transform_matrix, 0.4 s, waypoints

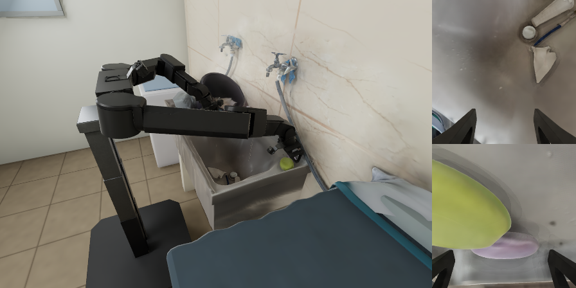R 696 -246 241, 39 -5 -92, 16 99 1, 86. L 437 123 299, 30 -30 -90, -80 -60 -7, 53. Camera 56 -855 855, 31 77 -56, 93 -37 0
right matrix: -0.906 0.159 0.392 0.696 0.149 0.987 -0.055 -0.246 -0.396 0.009 -0.918 0.241; gripper: 0.086
left matrix: 0.522 -0.797 0.304 0.437 -0.742 -0.600 -0.298 0.123 0.420 -0.070 -0.905 0.299; gripper: 0.053

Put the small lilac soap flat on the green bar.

right matrix: -0.906 0.160 0.391 0.701 0.148 0.987 -0.060 -0.250 -0.396 0.004 -0.918 0.228; gripper: 0.078
left matrix: 0.522 -0.797 0.302 0.437 -0.743 -0.600 -0.297 0.123 0.418 -0.069 -0.906 0.299; gripper: 0.055
